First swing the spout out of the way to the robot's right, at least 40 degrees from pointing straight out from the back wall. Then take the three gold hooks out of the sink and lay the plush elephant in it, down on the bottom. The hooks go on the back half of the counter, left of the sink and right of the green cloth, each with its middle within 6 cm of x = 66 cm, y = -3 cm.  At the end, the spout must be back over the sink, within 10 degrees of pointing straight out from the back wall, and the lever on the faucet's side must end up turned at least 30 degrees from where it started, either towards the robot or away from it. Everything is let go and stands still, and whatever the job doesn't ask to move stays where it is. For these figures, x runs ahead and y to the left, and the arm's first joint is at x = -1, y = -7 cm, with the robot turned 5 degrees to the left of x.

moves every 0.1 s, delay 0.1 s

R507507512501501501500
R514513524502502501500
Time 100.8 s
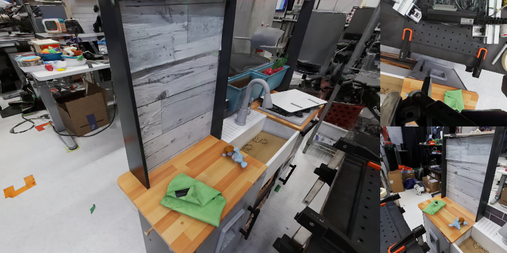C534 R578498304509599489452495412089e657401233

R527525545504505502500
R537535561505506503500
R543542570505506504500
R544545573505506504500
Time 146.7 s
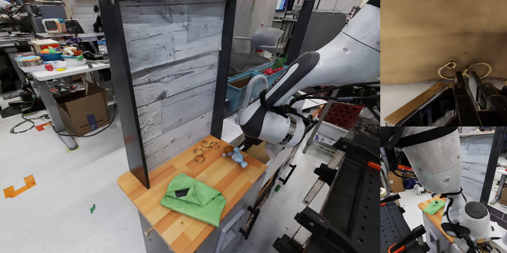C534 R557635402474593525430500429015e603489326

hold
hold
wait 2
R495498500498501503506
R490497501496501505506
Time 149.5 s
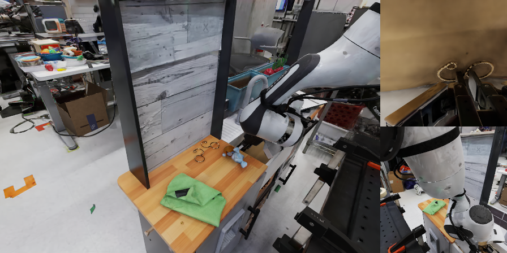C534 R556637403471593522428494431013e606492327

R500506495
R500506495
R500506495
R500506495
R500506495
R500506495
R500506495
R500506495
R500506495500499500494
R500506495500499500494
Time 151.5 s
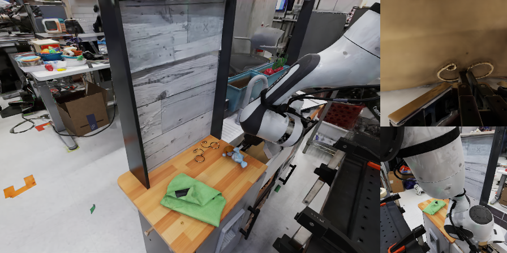C534 R556637403471593522428494430006e606492327

R500506495
R500506495
R500506495
R500506495
R500506495
R500506495
R500506495
R500506495
R500506495
R500506495
R500506495
R500506495
R500506495
R500506495
R500506495
R504496494
R507486492
R510470488500494500495
R514455484501490502500
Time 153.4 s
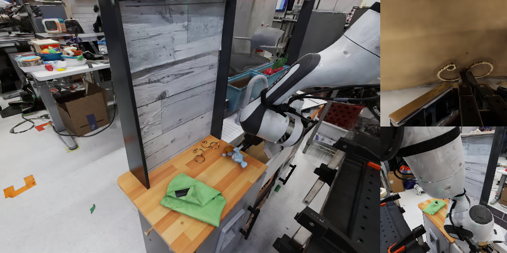C534 R556637403471593522429494430003e607491327

R517431478503481504500
R520409474504475506500
R516395467505469507500
R500500500500500500500
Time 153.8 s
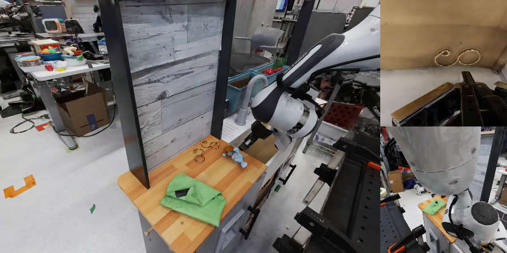C534 R557624400462590519441492419001e617481331

R500500500500500500500
R496524501499504497500
R491525501500504497500
R494514505501503498500
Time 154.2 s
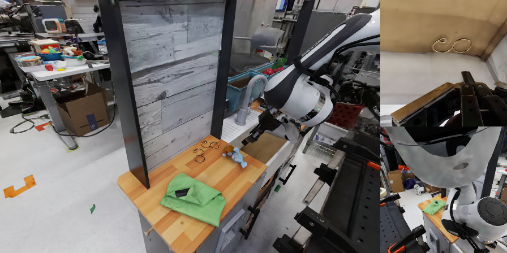C534 R559619398458589516447490416001e626474333

R499502510502503498500
R503495512502503498500
R505494511502503498500
R503495507502503498500
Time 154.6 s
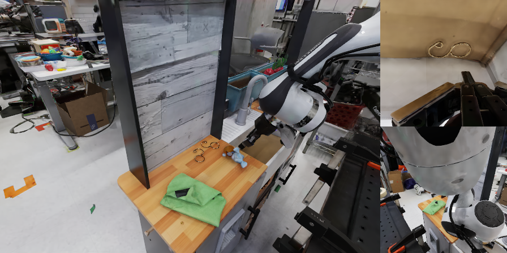C534 R557622399458589517446491416001e623478333

R502495503
R501496499
R501497498
R502497497
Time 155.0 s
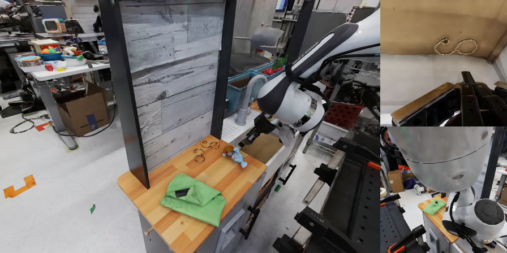C534 R557621401460590519444493418000e622478332

R502498497
R502499496
R502499496
R501499497
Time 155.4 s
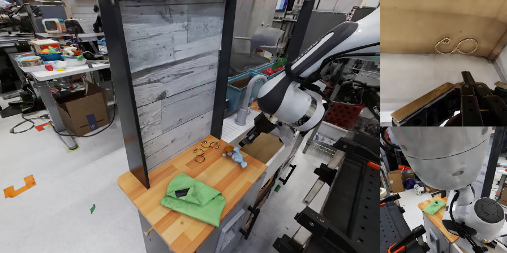C534 R558621400461590520444493418000e621477332

R501499498
hold
hold
hold
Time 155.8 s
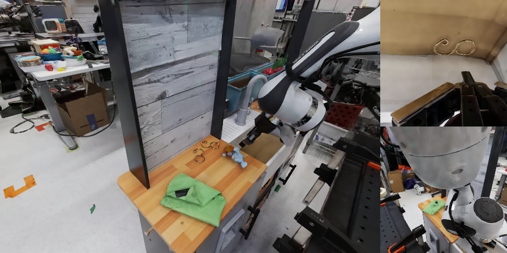C534 R558621400461590519444493417000e621477332

hold
hold
R498500500
R498500500
R498511499498499493514
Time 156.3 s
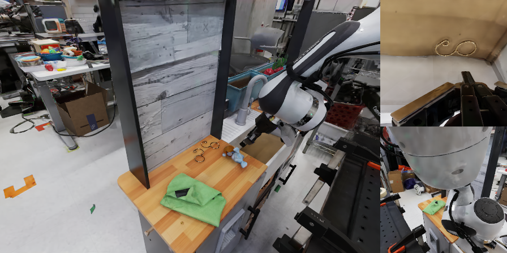C534 R558621400461590519444493418000e621477332

R499521497497498486514
R497530499496498484515
R490532504497498485505
R486529509499498491500
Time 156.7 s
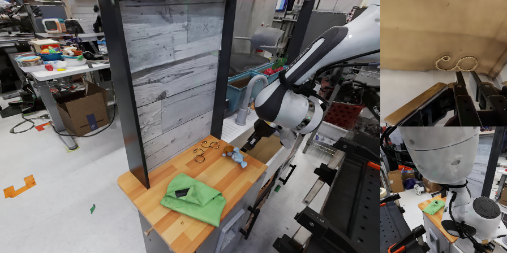C534 R560626398470594516444496417016e613477330

R488530512500499495500
R494527511
R498522509
R498516507
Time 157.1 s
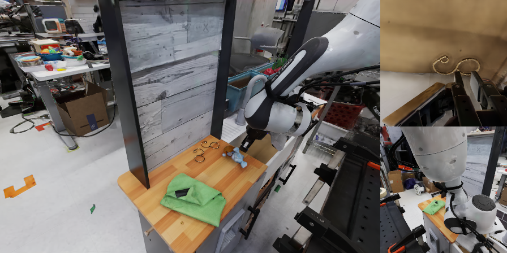C534 R558631399476596516444500417018e604481327

R495511506
R494509504
R494508503
R495507504
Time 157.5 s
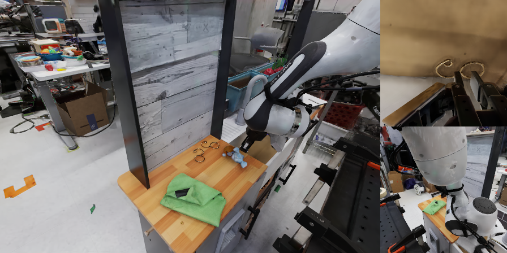C534 R558633399476596516444500417018e604484327

R496505504
R497503504
R499501503
hold
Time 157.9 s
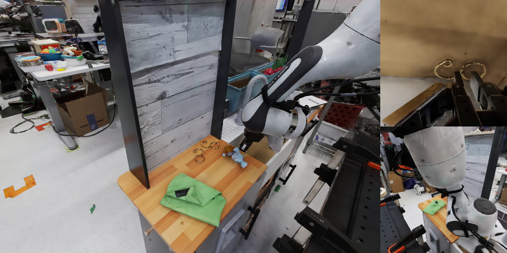C534 R557635400476596515445500417018e603486326

hold
R501498499
R501498498
R501499498
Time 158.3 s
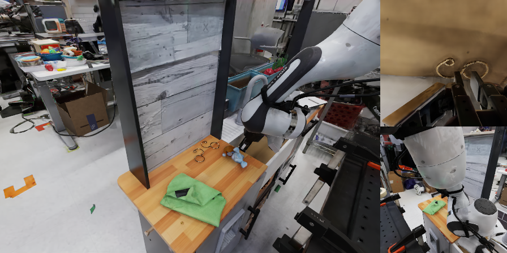C534 R557635401476596516445500417018e603487326

R501499498
R501498498
R501499498
R501499498
R501499498
R501498498
R501498498
R500498499
R500498499
R500498500
R500498500
R499498501502500504500
R498500502503500507500
R498503502504499507500
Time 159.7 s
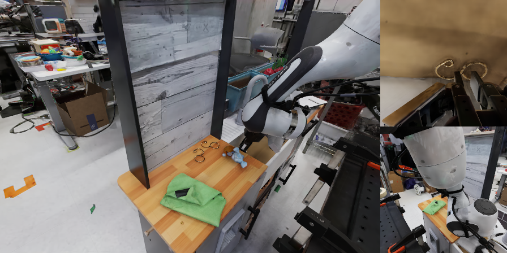C534 R557634400475596515444499417018e603487327

R500506504504499505500
R501511504504499503500
R499514503504498501500
R498513503504498501500
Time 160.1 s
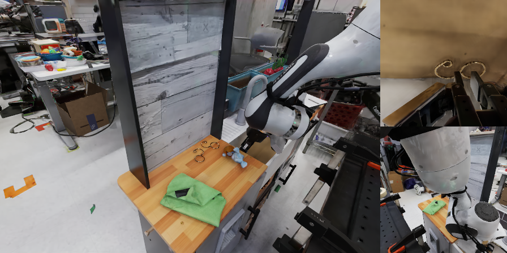C534 R557634400471594515444496418018e608487328

R498511505505498500500
R498509507505499501495
R498508508505499500495
R498508508505499500490
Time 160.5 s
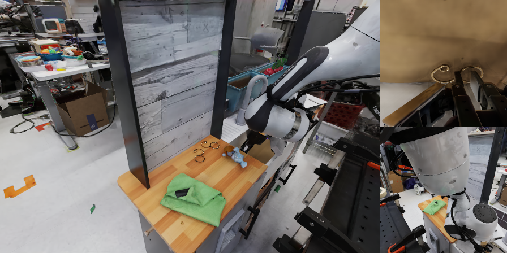C534 R557635399470594515444496417016e608488328

R499507508504499500495
R499507507504499501490
R499506506503499501494
R499504505502500501494
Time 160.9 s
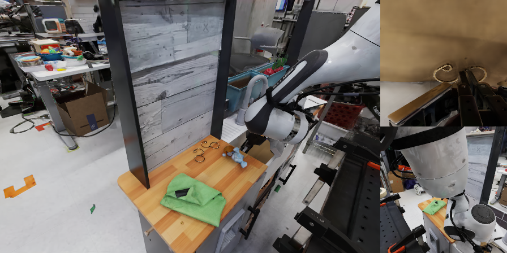C534 R557636400470594518445498417004e608489328

R500504501
R501504499
R502503498
R502503497
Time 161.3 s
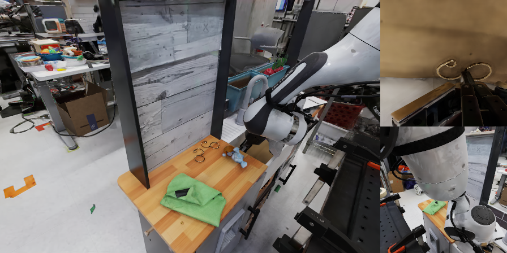C534 R556637402469593520444499417000e609491328

R503503496
R503503496
R503503496
R503503496
R503503496
R503496496499501499514
R503489496498502500511
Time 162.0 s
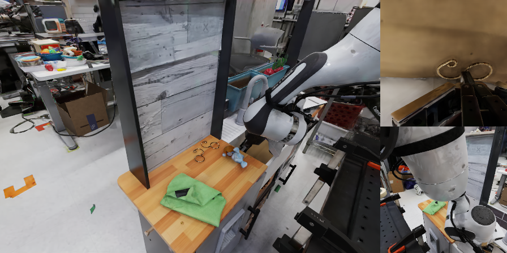C534 R556637402469593520444499417002e609491328

R503489496498506501515
R502487496497510502505
R502488495497510502500
R501488494497508501500
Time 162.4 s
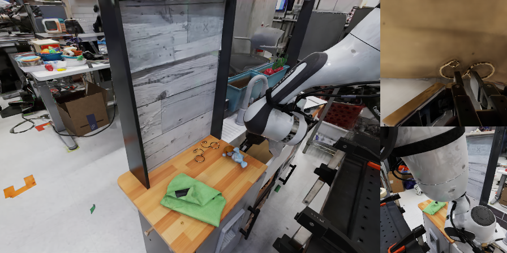C534 R556636402469593521441499419018e609491328

R501488494497505501500
R501489494498504500500
R501488494498503500500
R501489494498503500500
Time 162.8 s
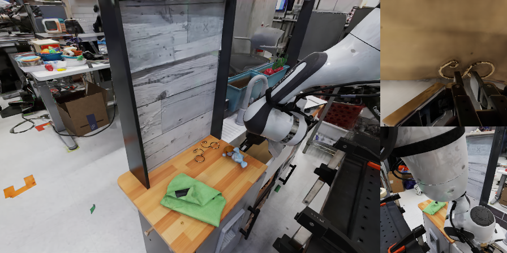C534 R556636402469593522439498421018e609491328

R500490493498502500500
R500492493
R501496493
R501499494
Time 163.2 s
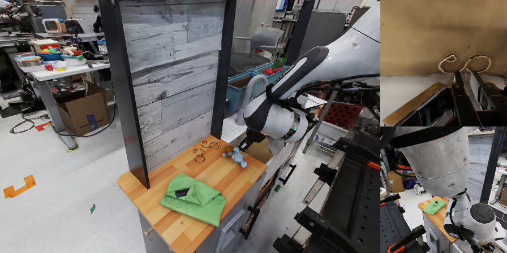C534 R556633402469593521437497422018e609488329

R502502496
R502503499
R501503501
R501502503
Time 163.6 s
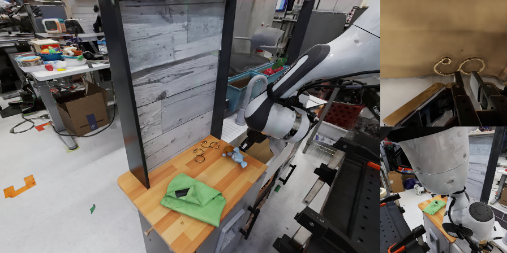C534 R556633400469593520437496422018e609486329

R501502503
R501502503
R500502503
R500502503
R499502503
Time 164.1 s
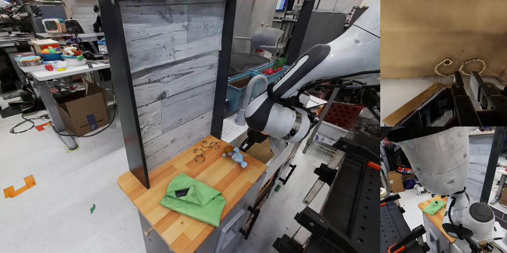C534 R557633400469593520437496422018e609486329

R499501503
R499502502
R499502502
R499502501
R499502500
R499502500
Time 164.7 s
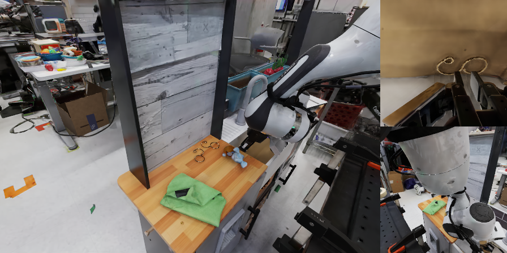C534 R557633401469593521437496423018e609487329

R499502500
hold
hold
hold
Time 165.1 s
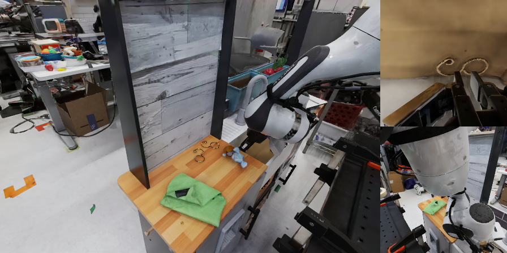C534 R557633401469593521437497423018e609487329

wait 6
R499504499499500499500
R498508499
R498511499498500499500
R498513499
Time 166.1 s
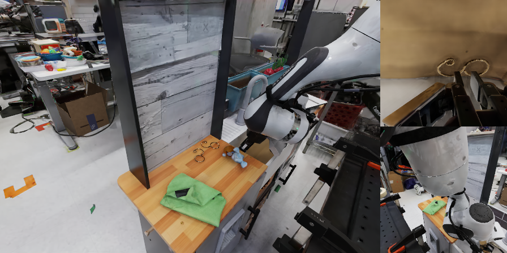C534 R557634401470593521438498422018e608488328

R499514500
R500514500
R499511500
R499507500
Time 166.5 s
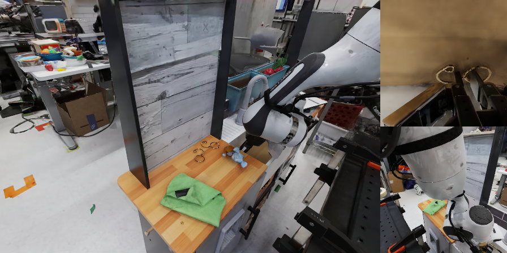C534 R556637401470593520438498421018e607491328

R500507498498502500495
R501507496498502500495
R501507496498502500492
R500506495497502500495
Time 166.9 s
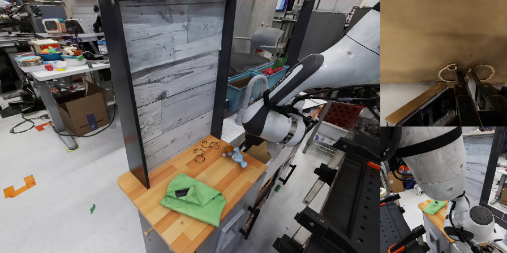C534 R556637402470593521438498421012e607492327

R500507494497502500490
R500506494498501500494
R500506493498501500493
R500506493498501500494
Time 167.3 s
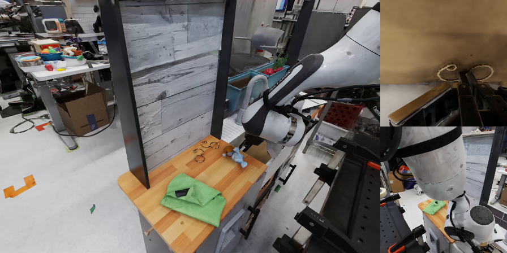C534 R556637402471593521437498422006e607492327

R501506493498501500495
R500506493
R501506493
R500506493
R500506493
R500506493
R501506493
R500506493
R503504492
R506502490
R507497489
R509493488
R510483486
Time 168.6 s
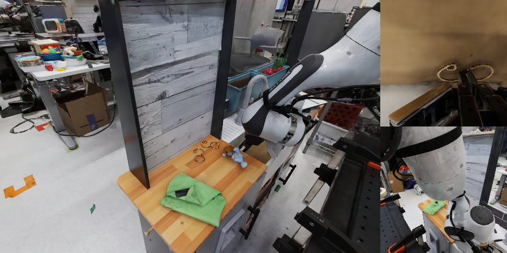C534 R556637402471593521437498422006e607492327

R512473484
R513459482499495501500
R512445482501491503500
R511426480502483506500
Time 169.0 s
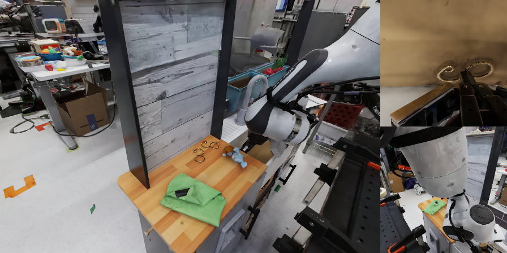C534 R559634400471594519438497422002e610487329

R512412476503476509500
R508402469503471510498
R503397463504468511498
R481407452503466510498
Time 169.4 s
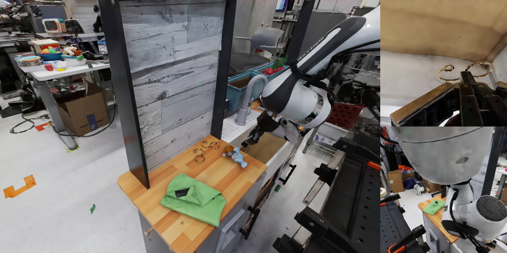C534 R560616398460590515455495411002e624472332

R461419444504466509498
R441439440504466509498
R428454440505467508498
R427470446505469508498
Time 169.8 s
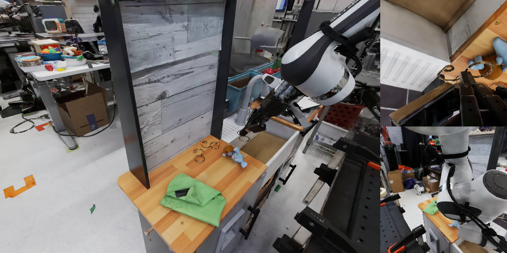C534 R548596385447585502485494401002e636459332

R430480454506471508498
R445498468505477507498
R456513480505482507498
R473525494504489505498
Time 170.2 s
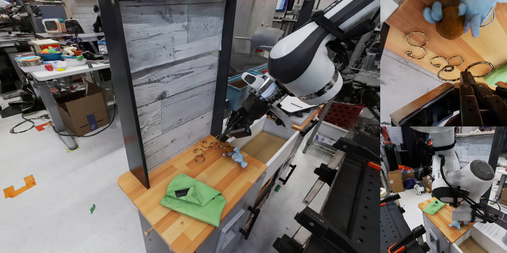C534 R528593369443582489512496401002e631461332

R484531503503494505498
R492528508503497503498
R496524511503498503498
R496516511503498502498
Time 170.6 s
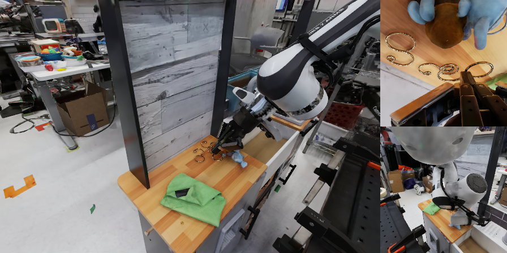C534 R524603366441580486518496402002e628470333

R495509511503498502498
R495505510503498501498
R496503509503498501498
R497499508503498501498
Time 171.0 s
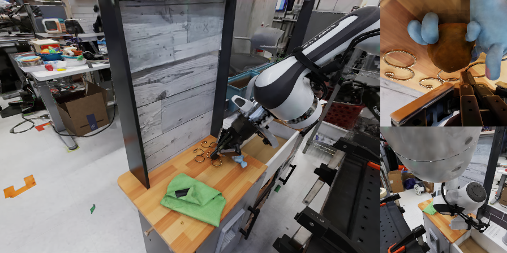C534 R523609367441579486518497402002e628476333

R497496508503498501498
R498494508503498501498
R498493508503498500498
R498493507503498500498
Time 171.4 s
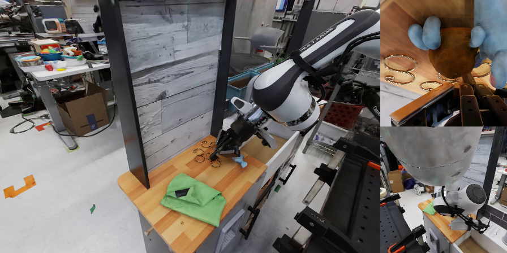C534 R523610367441579486518497402002e627478333

R498493507503498500498
R499493506503498500498
R500494504
R501495502
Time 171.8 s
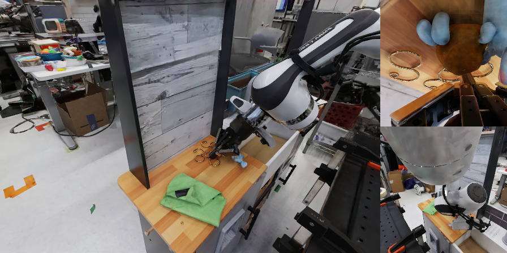C534 R523610368440579487519499402002e627478333

R501495500
R501496499
R501497498
R501498497
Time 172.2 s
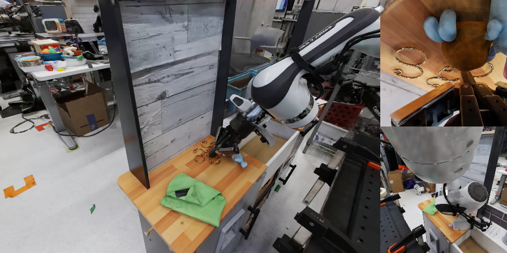C534 R522609369441579488520500402002e627477333

R501499496
R501499497
R501499498
hold
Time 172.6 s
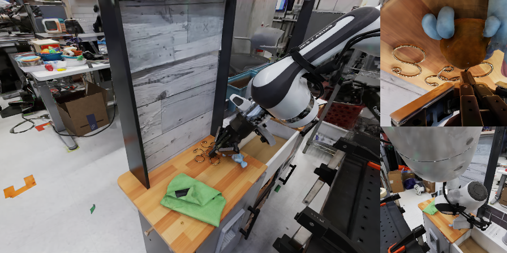C534 R522608369441580488521500402002e627477333

hold
hold
hold
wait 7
R500500500500500501514
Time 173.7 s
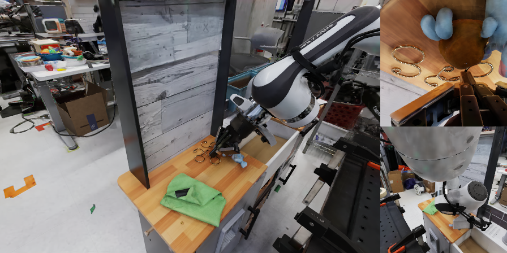C534 R523608369441580488520500402002e627476333

R500500500500500501513
R500500500500500501511
hold
R500484498499501500500
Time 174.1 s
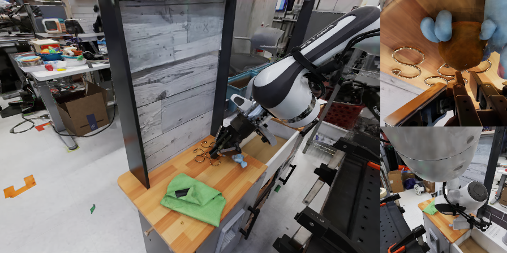C534 R523608369441580488520499402016e627476333

R500468497
R502442494491506499500
R505421491485510498500
R509410488479515494500
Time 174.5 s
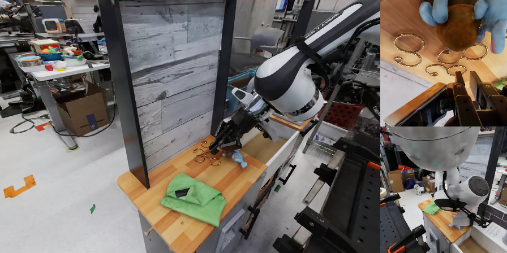C534 R522600369440579487516496401016e628470333

R514407486477518490500
R515430488482520485500
R514452491488520481500
R512480496495520475500
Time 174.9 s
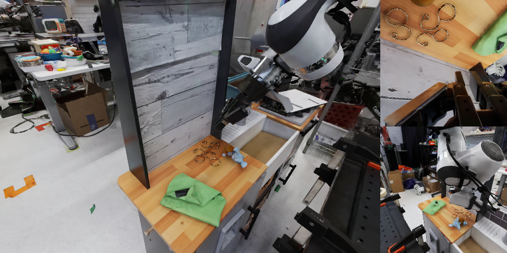C534 R524577367442580482496475403016e629449328

R509500501500521470500
R506511506504524468500
R503514510507526467500
R504515510509529471506
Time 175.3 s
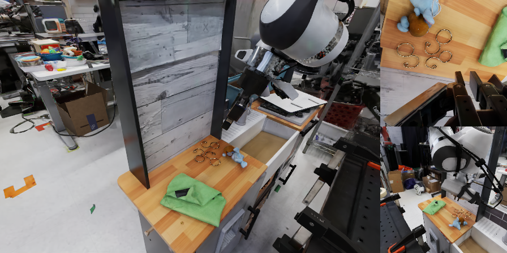C534 R530577366465593489468477408016e612436318

R506517510511532474506
R511520504511535479518
R516523501512537483512
R518524495512538488522
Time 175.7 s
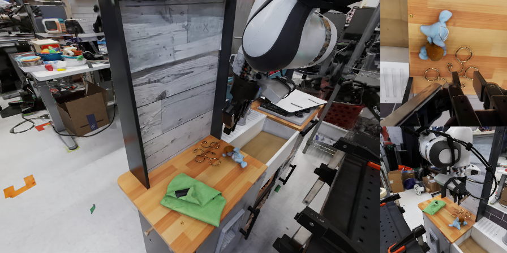C534 R534581367490599505434497425029e590433304

R521526491512539491512
R519526489512535493520
R516524489511532494510
R509519493509523496510
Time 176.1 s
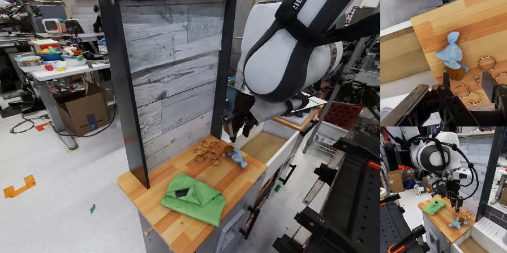C534 R542586364505599515410511457051e578435293

R503515496507515497500
R498511499505507498500
R495509501503502499500
R493508501
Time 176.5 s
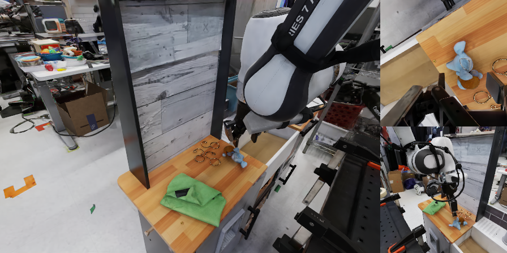C534 R546589363511598519404516476057e572437286

R492508501
R492508500502497500500
R491508500502497500500
R491508499502497500500
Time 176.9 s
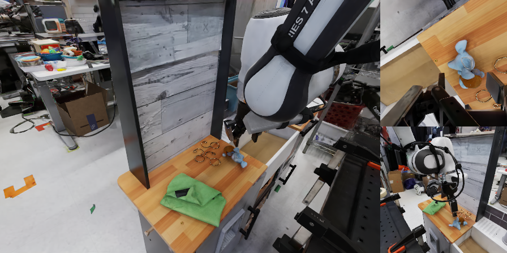C534 R546589363511597520404516477057e572438286

R493507499
R494504501
R496502503
R498500504
